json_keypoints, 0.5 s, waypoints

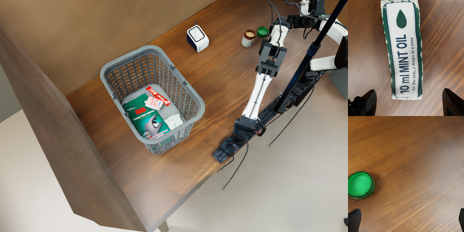R 253 -419 158, 62 -41 -66, -55 -83 0, 100. L 241 -222 40, 9 -14 -99, -87 -50 -1, 61. Camera -178 797 1194, 36 -30 -89, -65 -76 -1
{"right": {"points": [178.6, -369.8, 237.5, 286.5, -369.3, 157.7, 220.4, -469.5, 158.1]}, "left": {"points": [230.0, -204.9, 158.3, 206.1, -242.2, 39.7, 276.2, -201.7, 40.4]}}

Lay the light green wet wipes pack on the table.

{"right": {"points": [178.8, -369.7, 237.6, 286.8, -368.7, 157.7, 220.2, -469.7, 158.0]}, "left": {"points": [240.4, -130.8, 273.7, 232.7, -177.6, 156.3, 297.2, -128.8, 160.6]}}
